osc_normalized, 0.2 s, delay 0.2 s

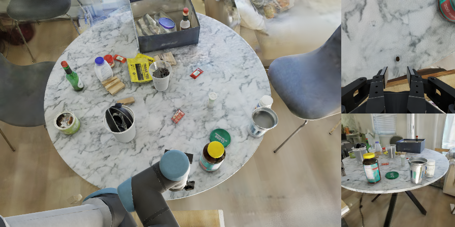R 226 -126 61, 0 0 -100, -20 -98 0, 34. Camera 60 -114 943, 46 0 -89, -1 -100 0

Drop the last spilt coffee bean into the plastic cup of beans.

[0.049, -0.009, -0.105, 0.000, 0.000, 0.000, 0.21]
